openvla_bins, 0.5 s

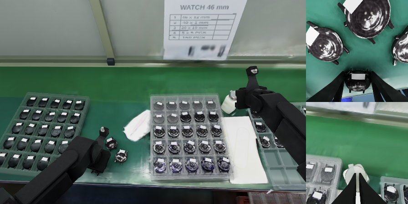R 324 -31 715, -8 -21 97, 99 -13 5, 5. L -197 228 689, 2 56 83, 95 24 -18, 45. Camera 670, -3 -55 -84

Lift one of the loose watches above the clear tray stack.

127 125 120 128 128 128 11 145 109 106 126 122 116 99
